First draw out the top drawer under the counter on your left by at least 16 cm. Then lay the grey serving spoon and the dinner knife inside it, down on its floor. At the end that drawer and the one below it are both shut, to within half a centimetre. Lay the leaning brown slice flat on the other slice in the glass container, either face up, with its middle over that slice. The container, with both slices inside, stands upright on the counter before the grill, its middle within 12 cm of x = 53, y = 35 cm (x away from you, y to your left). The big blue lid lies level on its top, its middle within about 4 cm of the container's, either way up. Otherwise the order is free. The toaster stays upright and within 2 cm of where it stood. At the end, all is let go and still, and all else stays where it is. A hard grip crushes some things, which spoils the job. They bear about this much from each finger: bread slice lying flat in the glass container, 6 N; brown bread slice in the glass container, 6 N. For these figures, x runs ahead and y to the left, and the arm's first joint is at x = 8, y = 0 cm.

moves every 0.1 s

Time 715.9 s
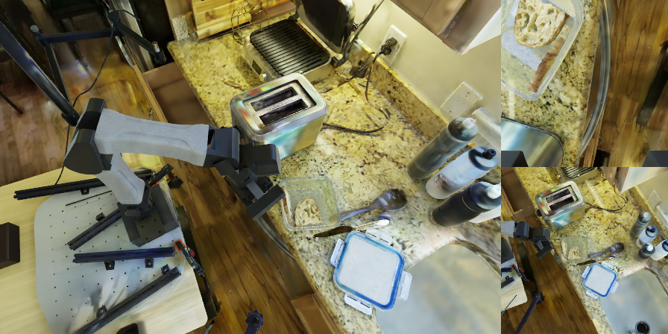C562 R498674330526596505423524441033

R559479469521536504500
R560479469522537503500
R548483477519532503500
R536486485517526505500
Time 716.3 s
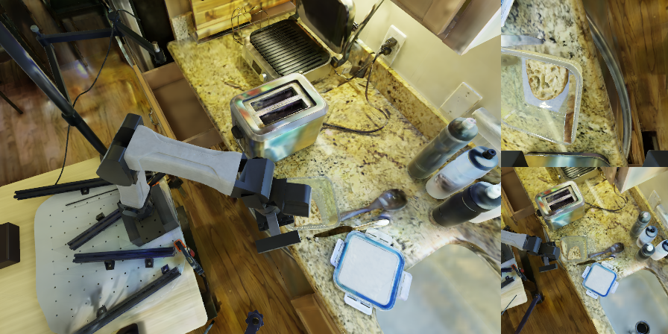C562 R517669316522596514404525484033

R521490497512516503500
R516493502508509500500
R510495505505504499500
R509496504503502499500
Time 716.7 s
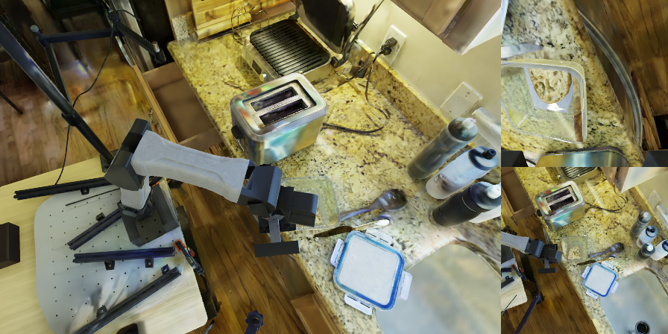C562 R519667315522596518403523495033

R508498503
R508498503
R506499503
R504500502
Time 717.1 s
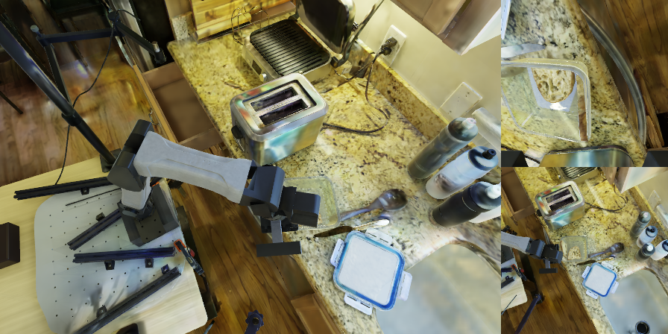C562 R521667315522595519403523497033

R502500502
R501500502
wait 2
R499514505501499502500
R498528509501498505500
